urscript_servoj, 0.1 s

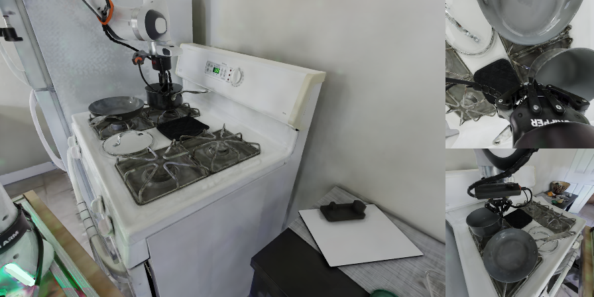R joints 14 25 8 -97 -5 123 61, 625 240 135, 0 -1 -100, 61 80 0, 5. Camera 52 -494 445, 69 50 -53, 61 -79 4
servoj([0.2419, 0.4398, 0.1452, -1.6896, -0.0899, 2.1448, 1.0665])
rq_move(240)

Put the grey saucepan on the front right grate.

servoj([0.2431, 0.4001, 0.1467, -1.6553, -0.0782, 2.0673, 1.0620])
rq_move(255)
